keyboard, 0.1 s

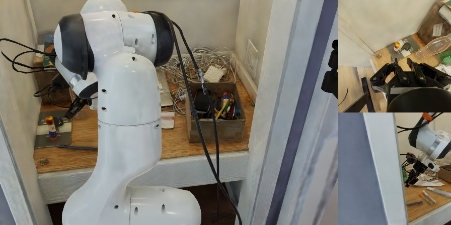R -340 814 1038, -57 79 24, 32 -5 95, 39. Camera 961, 0 62 79, 100 0 0

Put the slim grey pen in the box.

> a1 f3 s2 k1 q1 l4 x3
